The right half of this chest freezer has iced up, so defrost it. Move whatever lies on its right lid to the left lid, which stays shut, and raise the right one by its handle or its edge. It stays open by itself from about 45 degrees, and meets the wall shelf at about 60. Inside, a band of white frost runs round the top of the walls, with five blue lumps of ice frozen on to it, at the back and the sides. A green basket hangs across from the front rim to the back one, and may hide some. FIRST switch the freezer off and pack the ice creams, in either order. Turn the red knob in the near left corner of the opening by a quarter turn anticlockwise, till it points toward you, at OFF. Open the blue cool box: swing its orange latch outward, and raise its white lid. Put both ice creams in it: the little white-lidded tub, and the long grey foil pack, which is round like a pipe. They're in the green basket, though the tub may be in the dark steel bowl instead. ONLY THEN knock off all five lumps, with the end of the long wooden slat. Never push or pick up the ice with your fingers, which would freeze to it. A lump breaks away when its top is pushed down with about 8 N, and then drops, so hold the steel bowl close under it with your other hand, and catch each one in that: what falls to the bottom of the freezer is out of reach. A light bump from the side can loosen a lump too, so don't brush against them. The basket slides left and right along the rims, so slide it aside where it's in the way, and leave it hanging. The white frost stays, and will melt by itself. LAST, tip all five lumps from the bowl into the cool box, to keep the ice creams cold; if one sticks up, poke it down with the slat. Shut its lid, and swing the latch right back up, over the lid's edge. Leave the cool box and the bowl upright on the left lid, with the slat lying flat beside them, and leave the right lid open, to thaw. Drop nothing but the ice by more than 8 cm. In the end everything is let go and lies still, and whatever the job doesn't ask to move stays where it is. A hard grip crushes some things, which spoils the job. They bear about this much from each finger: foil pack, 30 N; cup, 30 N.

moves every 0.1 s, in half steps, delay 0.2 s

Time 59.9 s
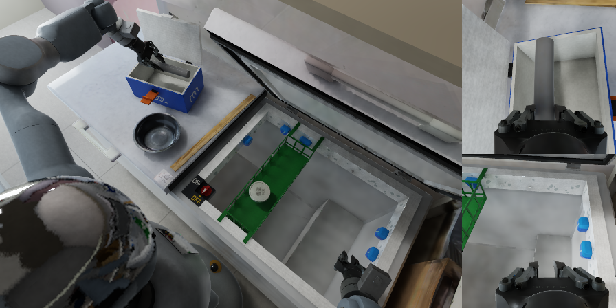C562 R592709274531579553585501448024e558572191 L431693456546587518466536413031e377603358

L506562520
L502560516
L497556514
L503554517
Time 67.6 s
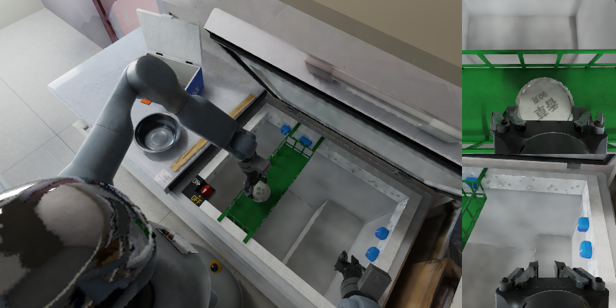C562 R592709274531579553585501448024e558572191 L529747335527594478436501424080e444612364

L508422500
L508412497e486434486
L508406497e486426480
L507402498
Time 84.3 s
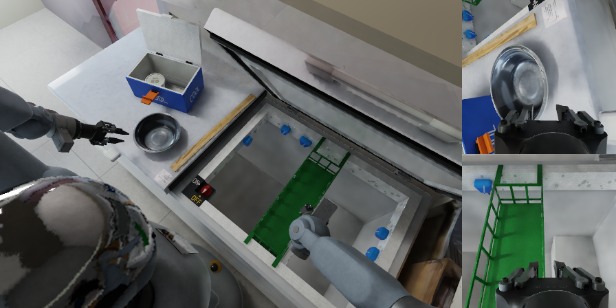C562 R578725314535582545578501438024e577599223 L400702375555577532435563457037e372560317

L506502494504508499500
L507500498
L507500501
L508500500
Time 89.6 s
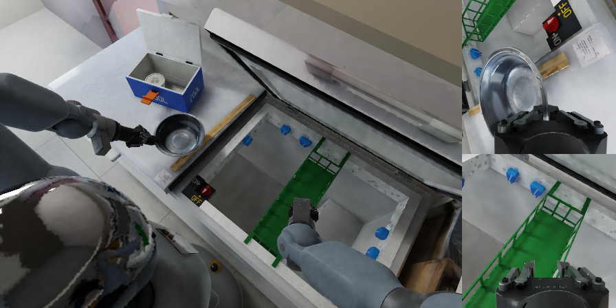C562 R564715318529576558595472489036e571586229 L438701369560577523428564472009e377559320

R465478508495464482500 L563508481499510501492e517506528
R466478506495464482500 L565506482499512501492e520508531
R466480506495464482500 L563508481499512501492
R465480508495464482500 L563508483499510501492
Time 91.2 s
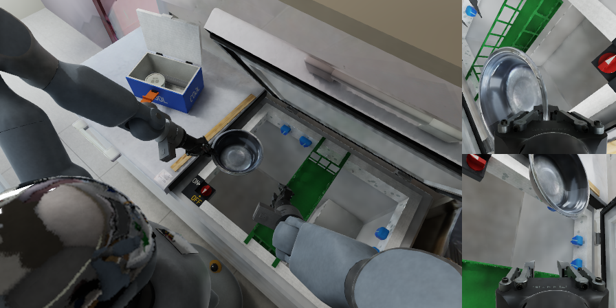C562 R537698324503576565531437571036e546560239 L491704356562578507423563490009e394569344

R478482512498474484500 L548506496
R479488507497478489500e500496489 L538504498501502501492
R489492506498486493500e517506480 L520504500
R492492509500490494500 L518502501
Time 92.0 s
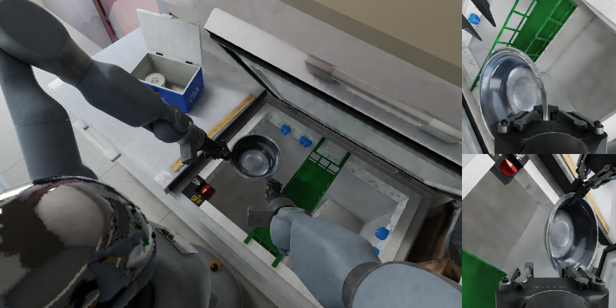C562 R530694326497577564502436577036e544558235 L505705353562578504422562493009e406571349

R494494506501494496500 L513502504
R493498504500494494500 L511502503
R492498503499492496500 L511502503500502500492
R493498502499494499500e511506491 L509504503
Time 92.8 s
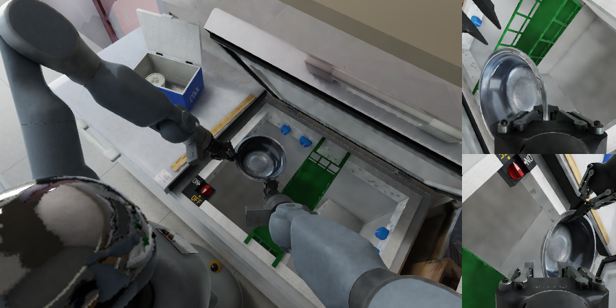C562 R527693327495578563494437578036e547559234 L509706352562578503422562494009e409572350

L499502504
L499502504
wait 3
R502520516
R503536528
R505532524
R503524520
R500522520e527530518
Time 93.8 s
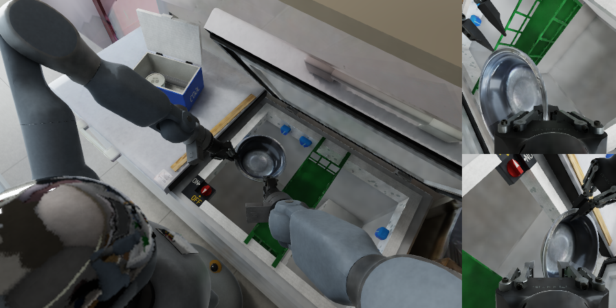C562 R528698331495578562494437578036e549562239 L509706353562578504422562494009e409572350

R499524518e530532515
R500514511
R500510508
R500512508
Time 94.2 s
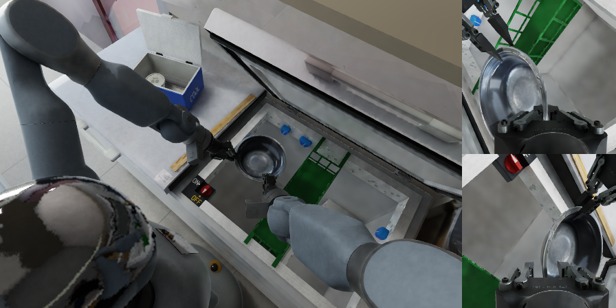C562 R528701334495578563494437578036e552567242 L509706353562578504422562494009e409572350

R499514510e517520508
R499512510e520522505
R499512510
R500512508
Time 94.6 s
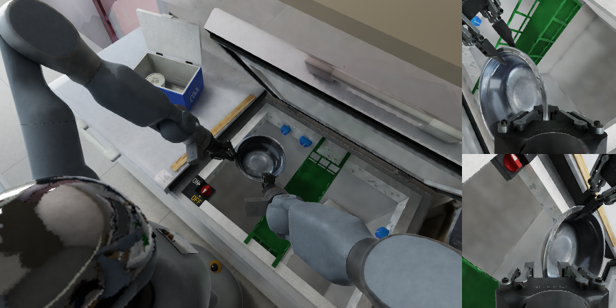C562 R528704336495578563494437577036e554569244 L509706353562578504422562494009e409572350

R500508506500500497494
R500502503500500497494
R499500501500500500487e507506496
R499502499500500500487e508506494
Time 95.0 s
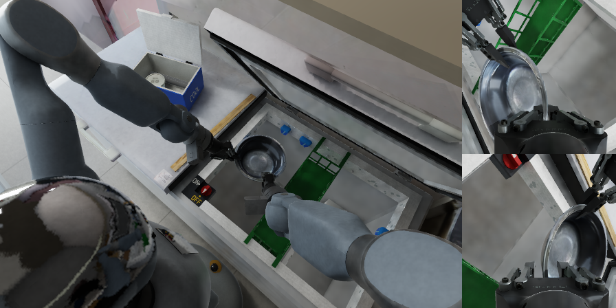C562 R528705337496578563493437578031e555571245 L509706353562578504422562494009e409572350

R501502499500500500487
R500502497500500500488
R499502499500500500490
R500500500500500500491
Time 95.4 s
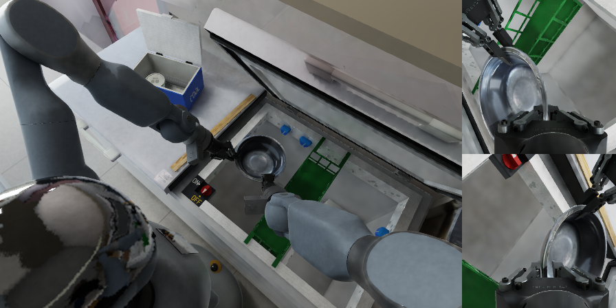C562 R528705337496578563493437577015e556572245 L509706353562578504422562494009e409572350

R499500499500500500493
R500500500500500500494
R500500500500500500495
R500500500500500500495
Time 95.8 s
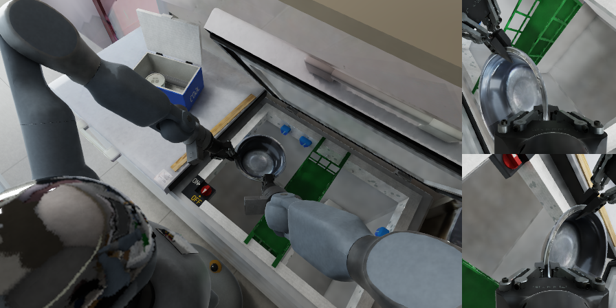C562 R528705337496578563493437577009e556572245 L509706353562578504422562494009e409572350

R500500500500500500504
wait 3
L500500500500500500522
L500500500500500500522
L500500500500500500519
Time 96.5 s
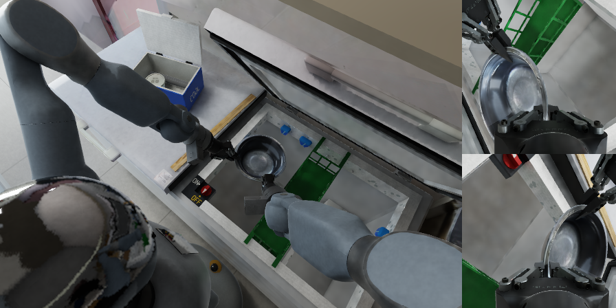C562 R528705337496578563493437578009e556572245 L509706353562578504422562494011e409572350

L500500500500500500506
hold
hold
hold
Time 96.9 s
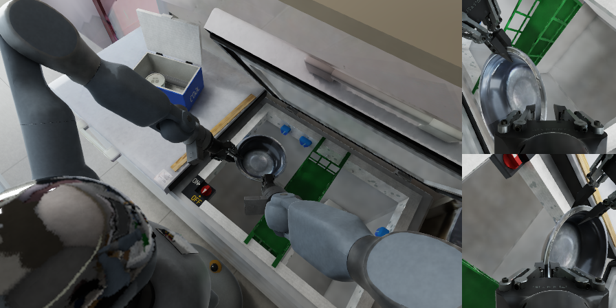C562 R528705337496578563493437578009e556572245 L509706353562578504422562494030e406570348

L477470498
L452438495
L439416494500500500526
L433412491500500500526
L460446495501500499519
L489482497501500499505
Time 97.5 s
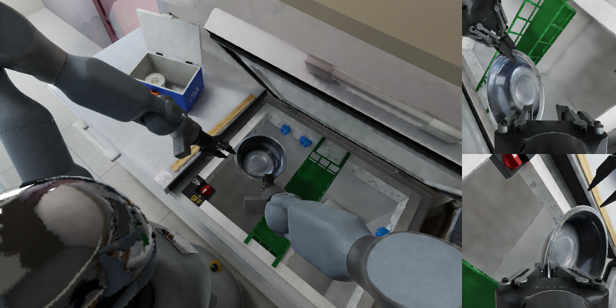C562 R528705337496578563493437578009e556572245 L497691352561579503421561493051e395565340

L497500497
hold
hold
hold
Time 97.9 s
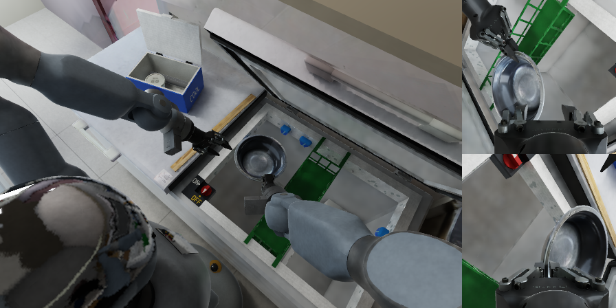C562 R528705337496578563493437578009e557572244 L496689352562578504422562493056e388563336

hold
R524506484500506500500 L497504506493492499500
R550510468500510500500 L496506513486484497500
R560514461499512499500 L495506517486482497500
R557512464500514500500 L495506520487482496500
R557514461500514500500 L496508521486480497500
R557514461499514499500 L495508523486480497500
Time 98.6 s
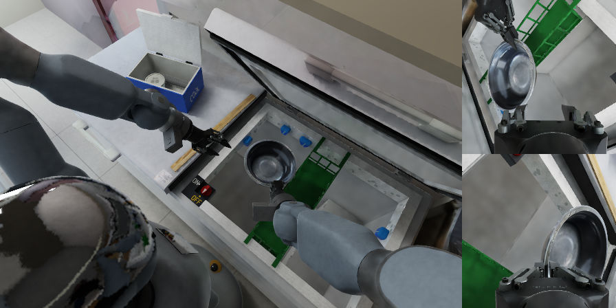C562 R538707331501578563499437578009e559573239 L495690354563577503425562478056e386565337

R556512462499514499500 L495506523487480496500
R559512462500514500500 L493508521487480496500
R557514464500514500500 L495508520487482496500
R557512464499514499500e504498482 L496508521489480495500
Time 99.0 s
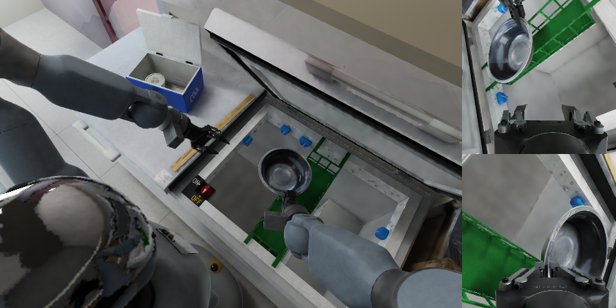C562 R550710323508578562507438578009e562574234 L494691357565576504431561462056e384568339

R562512462499514499500e501498482 L495508523489478495500
R560510464500514500500 L495508520489480497500
R562512465500514500500 L495508520489480497500
R563512466500514497500 L495508523490478496500
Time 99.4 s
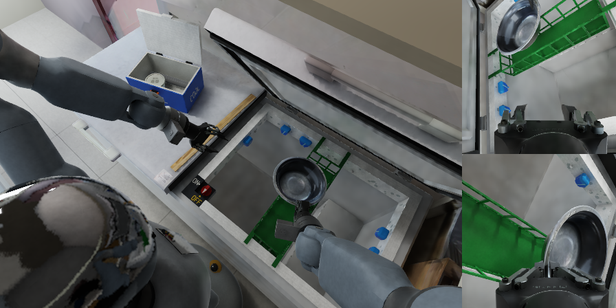C562 R561713315514579560515438577009e563574229 L493692361567574507439559447056e381571340

R563510466500514497500 L493508521490480496500
R562510465499514499500 L495508517489480497500
R564510465500516500500 L496508521487478496500
R562512465500514500500 L496506521490480496500e483520509
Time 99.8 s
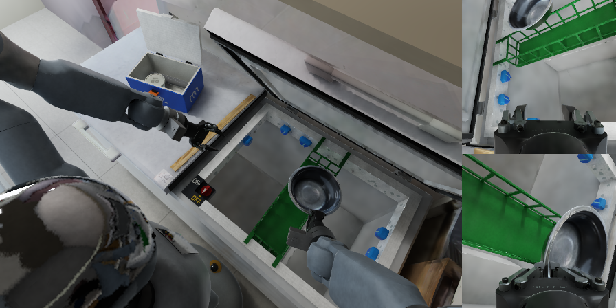C562 R572716308520579558522439576009e565576224 L492694364567573511450556434056e379574341

R563512464500514497500 L495506523491478494500
R566510463500514497500e503504489 L496506521490476496500
R562510465499514499500 L495508517490480496500
R562512465499514499500 L496506516490480496500
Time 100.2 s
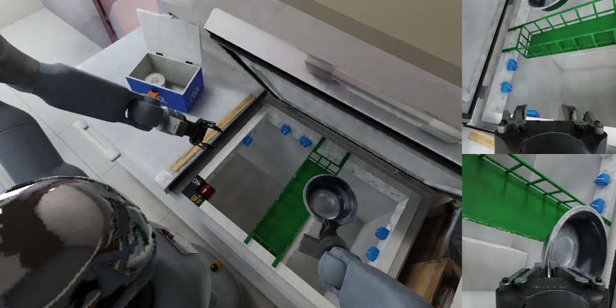C562 R584718301526579555529439574009e567578220 L491695369567572516464551422056e376577343

R564516462500514497500 L493508519490476496500
R559516465501512499500 L496508516491480497500
R548534471500510500500 L497508514489478495500
R542550477499508499500 L496508521487472493500
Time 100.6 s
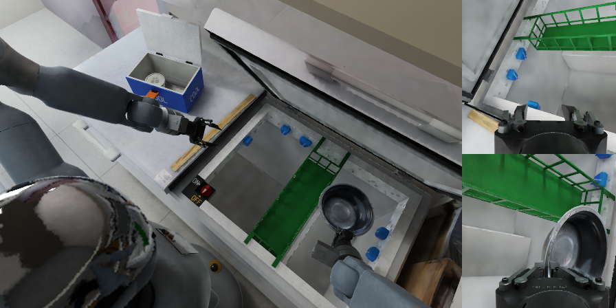C562 R596721293532579553535439571009e569580218 L490696372566572521477547414056e374581344

R525538483 L497506514491482497500
R511542494 L499504510491486497500
R506558503 L497506517490480496500
R504564496 L495506520493480496500
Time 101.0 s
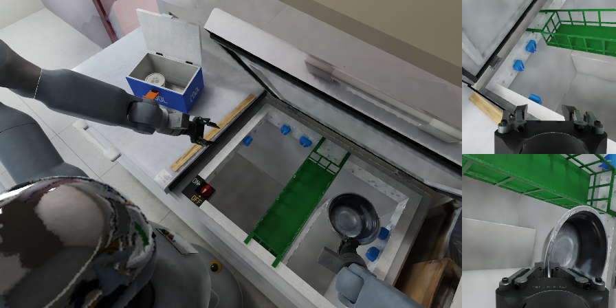C562 R601729291534579552537439570009e572587219 L490697375565571526492540409056e372584345

R506562497 L498504520493480496500
R504566501 L496506521489476495500
R503562497 L497506517490480496500
R504562499 L495506520491480497500
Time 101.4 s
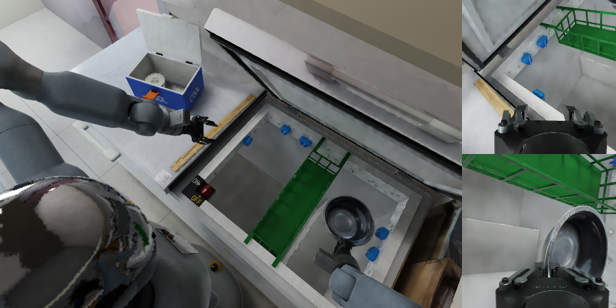C562 R600743291534579551538439570009e577598223 L489698379563571531508533406056e370587346

R506566503e511558538 L496506521491478494500
R504560499e508552535 L495506520491480494500
R503560500 L495506520491480494500
R504568501 L496504524491476494500
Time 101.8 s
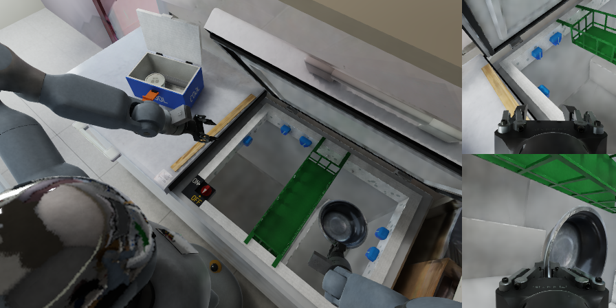C562 R601755290534579551538439570009e579609229 L488700382561571535523526406056e369591348

R503562500 L498506520493480496500
R508556491494500497500 L496506521491478494500
R513554487491500494500 L493508527489470492500
R522534468480500489500 L493508530490468490500
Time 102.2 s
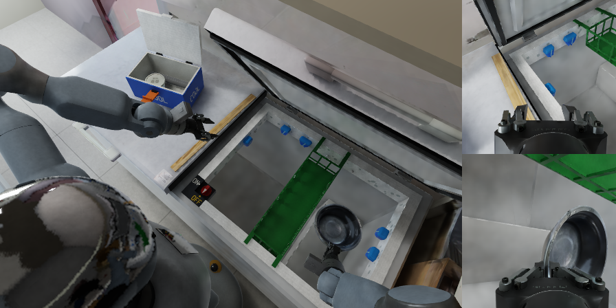C562 R601767290534580550537440571009e580618234 L487701386558572539539518410056e369594349

R529512456471500486500 L493508527491470492500
R521496476481500490500 L496506518494482494500
R515494481491500494500 L497504517496484496500
R518494476493500496500 L496506518496480493500
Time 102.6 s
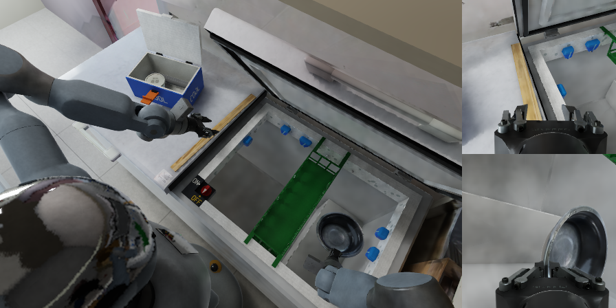C562 R605772284540583538533448578009e579620238 L485702391553571545556510418056e369598351

R521494476493500496500e496486510 L497506517497482494500
R515494484e496488510 L496506513497486497500
R513494490 L499502513497488497500
R514494491 L497502511499490496500
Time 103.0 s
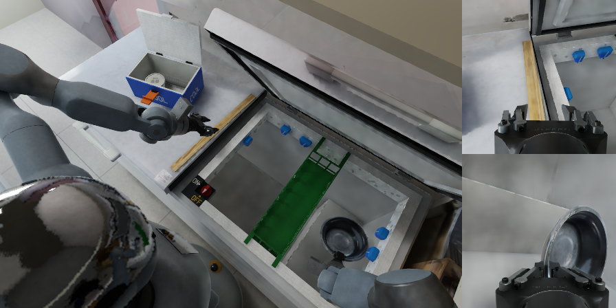C562 R609771279542584535533450580009e579619239 L485704393550571550567505426056e370599353

R514494491 L496502513500490497500
R515494490 L497504511497490497500
R514494491 L499502510499490496500
R514496491 L497502514500490497500
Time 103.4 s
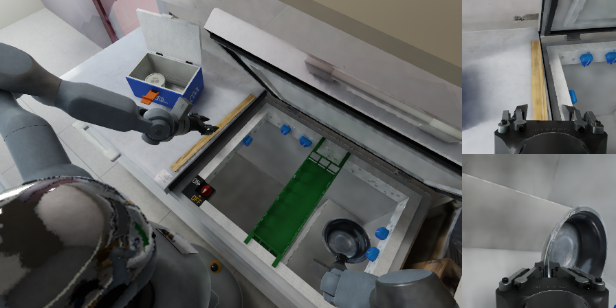C562 R610770277542584535532450580009e579618239 L484704395548571552572502430056e371600354

R511496494 L499504507499492499500
R508498497 L500500506
R506498500 L500500503
R504498499 L500498503
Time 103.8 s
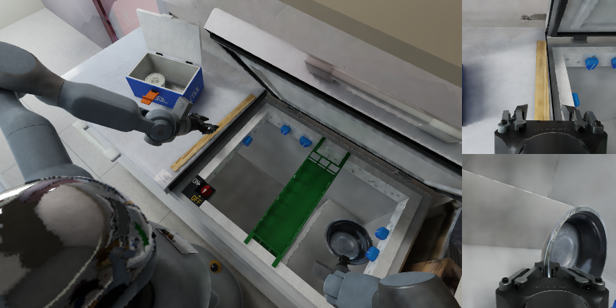C562 R612769276542584535532450580009e579617238 L484705396547570554575500434056e372600355

hold
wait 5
L503530508
L507558515
L503568511
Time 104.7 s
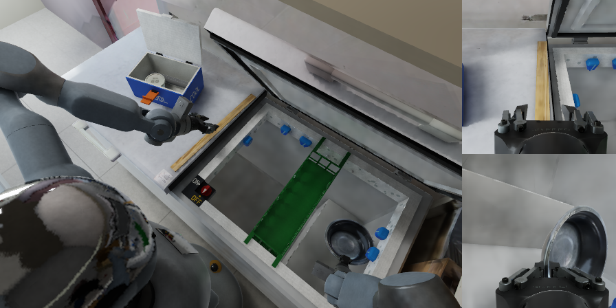C562 R612769276542584535532450580009e579617238 L484706397547570554576500435056e374601356

L503558508
L501548504
L500542503
L500524500500502500460
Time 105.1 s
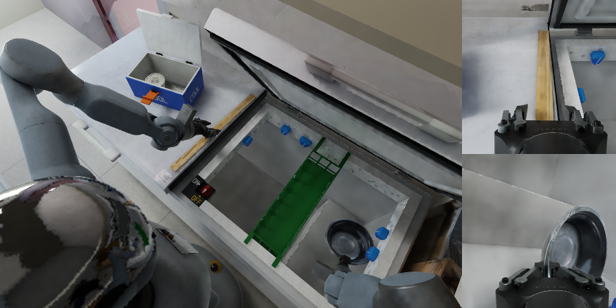C562 R612769276542584535532450580009e579617238 L485718399546570554576500435056e382603360

L500508500500502500460
L497502503500500500460
L497502500500500500471
L497502500500500500471
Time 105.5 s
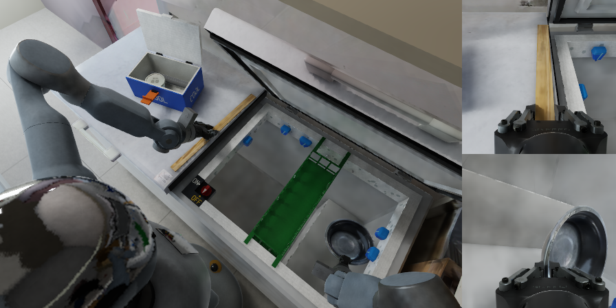C562 R612769276542584535532450580009e579617238 L485720399547570554575500434030e383604361

L497502500500500500471
L497468500
L499432501
L508406500
L508404497
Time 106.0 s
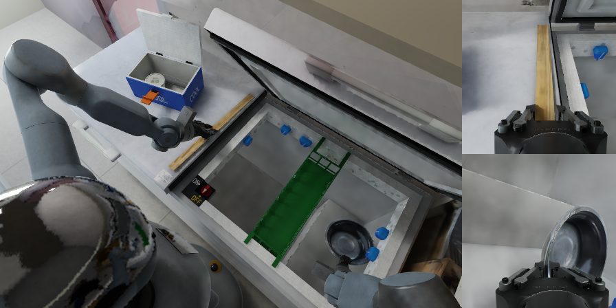C562 R612769276542584535532450580009e579617238 L484715400546571554575501434030e380603359

L506442497
L507476498
L501498496
L503498497
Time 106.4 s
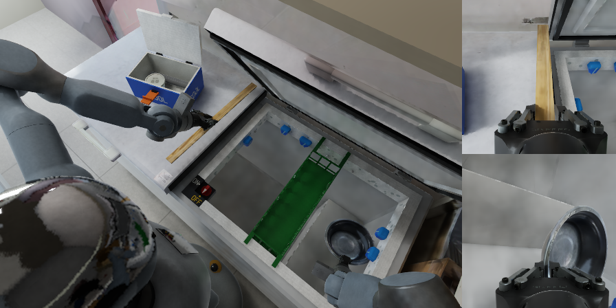C562 R612769276542584535532450580009e579617238 L485704400547570554575501434030e374599355

L503498497
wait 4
L504496484499514507490
L507496467499530516490
L514490466502536516490
L516488469504536513490
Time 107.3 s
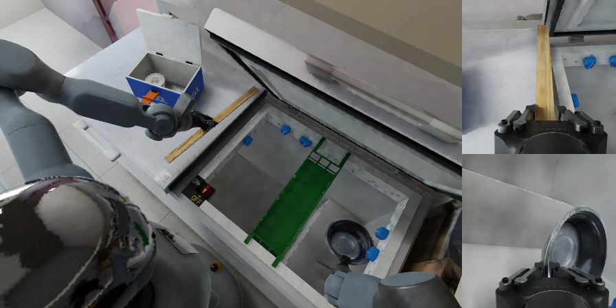C562 R612769276542584535532450580009e579617238 L486703396548573548568504426030e373598354

L521486473510536510490
L521486476511536508490
L522486474511536508490
L522486477513536507490
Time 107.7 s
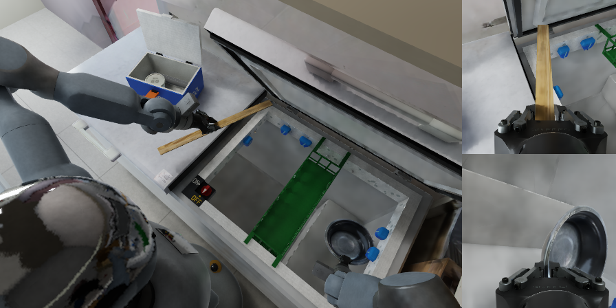C562 R612769276542584535532450580009e579617238 L491700389555574539545513412030e374593352

L521486478514536505490
L519488480514534503490
L521486481514534503490
L519488480514536503490
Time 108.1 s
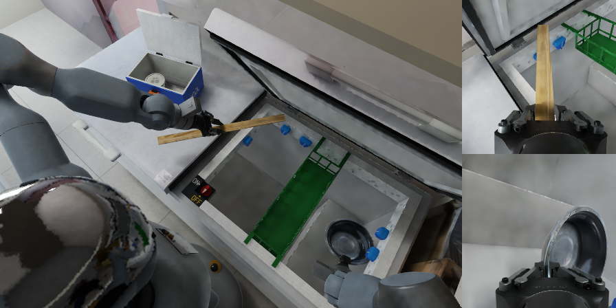C562 R612769276542584535532450580009e579617238 L496697383562572530519524405030e375589351

L521488481516536501490e503492497
L518490481517534500490
L519490480517534500490
L519492477514534500490
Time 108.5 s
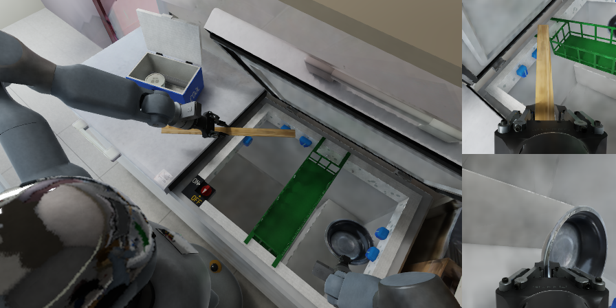C562 R612769276542584535532450580009e579617238 L501694377569570521493535407030e376587350

L521490478516534498490
L518492478516536498490
L517496477514536497490
L518496481515534495490
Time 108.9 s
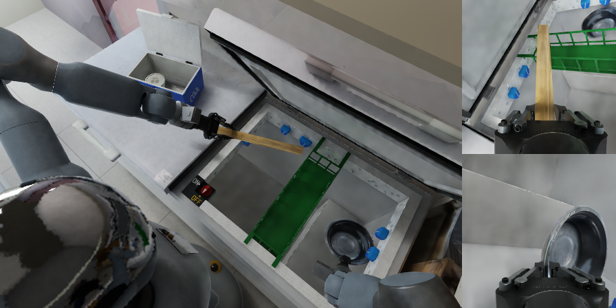C562 R612769276542584535532450580009e579617238 L505691371574567510470546416030e379585351

L519496480514534494490
L521492478514534494490
L521492481514534494490
L524490478513536493490
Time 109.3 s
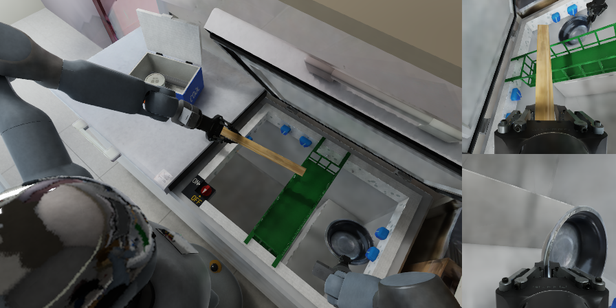C562 R612769276542584535532450580009e579617238 L509690365578563497452556432030e382585352

L522492480514534491490
L522492483515534490490
L522492480514534488490
L525490483513532487490
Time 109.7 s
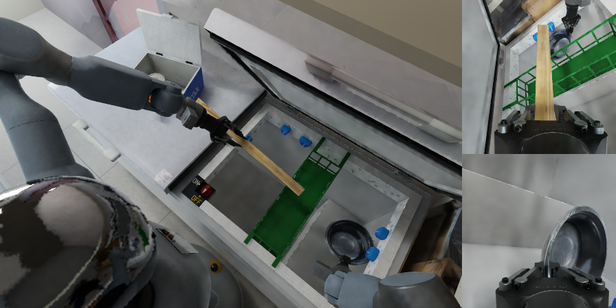C562 R612769276542584535532450580009e579617238 L514687359579559482441565453030e386586354

L527492481514532486490
L527492481514532486490
L525494480515530484490e510536521
L527492481517530483490e506542523
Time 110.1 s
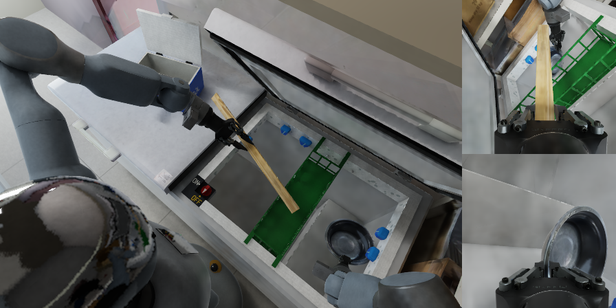C562 R612769276542584535532450580009e579617238 L519685353578553467439575475030e391589358

L526492478517528480490
L528492480517526480490
L526496473518526478490
L528496474519524477490
